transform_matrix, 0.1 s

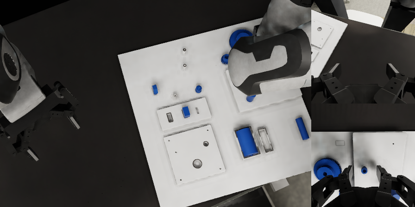R 428 -353 43, 0 -1 -100, -99 15 0, 48. L 421 119 189, -46 -12 -88, -26 97 0, 85. Camera 168 33 1017, 28 -13 -95, -42 -91 0
right matrix: -0.155 -0.988 0.002 0.428 -0.988 0.155 -0.005 -0.353 0.005 -0.003 -1.000 0.043; gripper: 0.048
left matrix: -0.849 -0.260 -0.460 0.421 -0.231 0.966 -0.120 0.119 0.475 0.004 -0.880 0.189; gripper: 0.085

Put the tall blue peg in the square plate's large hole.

right matrix: -0.153 -0.988 0.004 0.428 -0.988 0.153 -0.005 -0.353 0.005 -0.005 -1.000 0.043; gripper: 0.044
left matrix: -0.849 -0.261 -0.459 0.421 -0.231 0.965 -0.121 0.119 0.475 0.003 -0.880 0.189
